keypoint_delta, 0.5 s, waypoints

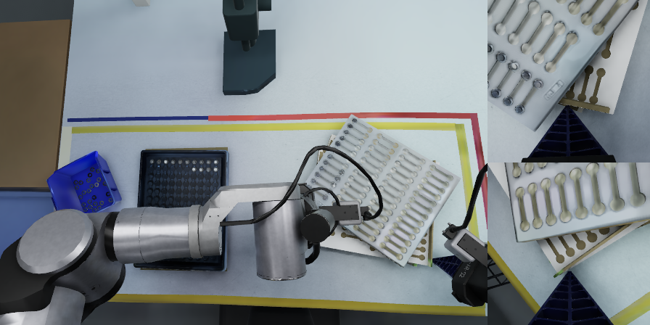R 338 682 -119, -38 92 7, 66 22 72, 0. L 76 679 -22, 29 96 3, 7 1 -100, 0. Camera 717, -10 99 14, 100 10 0

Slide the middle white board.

R506500504509504506509502506 L503500499500499492502500492
